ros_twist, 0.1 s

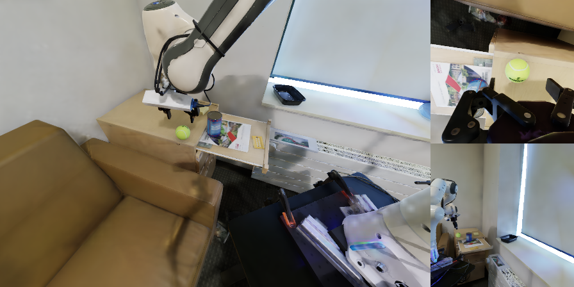R 560 364 124, 17 -7 -98, 48 88 2, 89. Camera 62 420 482, 66 -28 -70, -33 -94 6

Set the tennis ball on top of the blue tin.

twist: {linear: {x: 0.008, y: 0.002, z: -0.054}, angular: {x: 0.01, y: 0.02, z: 0.01}}
gripper: {position: 0.089}
